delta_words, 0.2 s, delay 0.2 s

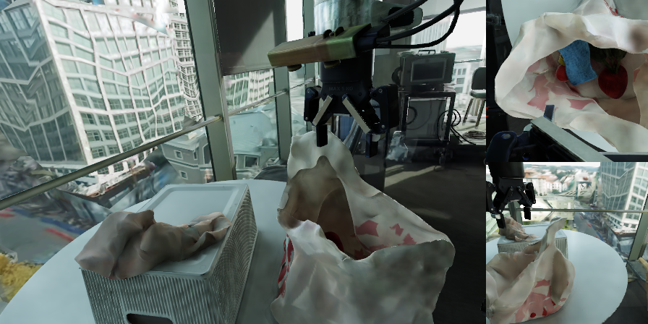R 154 146 407, 1 100 0, -56 1 83, 89. Camera 470, -4 34 94, 99 11 0

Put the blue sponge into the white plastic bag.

R left 1 away 3 tipaway 0 close 1
